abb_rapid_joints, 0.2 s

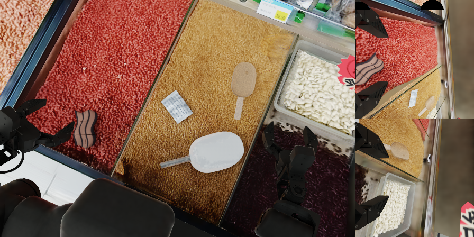R joints 18 -13 -19 -138 -11 53 22, 480 -309 122, 87 19 -45, 22 -98 2, 96. L joints 60 10 49 -154 29 37 -33, 272 345 130, 79 -22 -57, -28 -96 -2, 108. Camera 134 -78 1083, 24 9 -97, 36 -93 0
T_ROB_R: MoveAbsJ [18.0,-13.1,-19.0,-138.1,-10.9,52.6,21.9], vmax, fine, tool0;
T_ROB_R: g_MoveTo 95.9;
T_ROB_L: MoveAbsJ [60.5,9.9,49.3,-153.7,28.5,36.7,-33.1], vmax, fine, tool0;
T_ROB_L: g_MoveTo 107.8;

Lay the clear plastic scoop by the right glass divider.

T_ROB_R: MoveAbsJ [8.4,-15.4,-9.6,-143.3,-10.9,74.0,12.4], vmax, fine, tool0;
T_ROB_R: g_MoveTo 75.8;
